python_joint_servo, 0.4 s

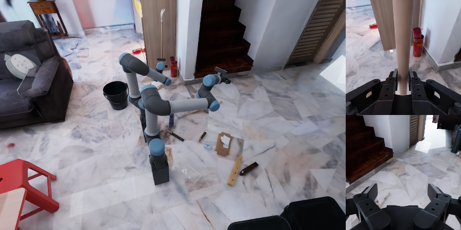R joints -177 -87 97 -163 -63 -11, 637 31 827, 77 50 -41, 53 -85 -3, 85. L joints -150 -91 135 -183 -53 -24, 287 740 583, 22 82 -52, 96 -29 -5, 16. Camera -94 -995 1653, 19 66 -73, 96 -28 0
right.servo_j([-3.087, -1.511, 1.687, -2.838, -1.099, -0.194])
right.gripper.move(0.085)
left.servo_j([-2.622, -1.583, 2.348, -3.199, -0.923, -0.423])
left.gripper.move(0.016)

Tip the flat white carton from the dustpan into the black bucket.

left.servo_j([-2.316, -1.717, 2.406, -3.105, -0.923, -0.443])
left.gripper.move(0.000)
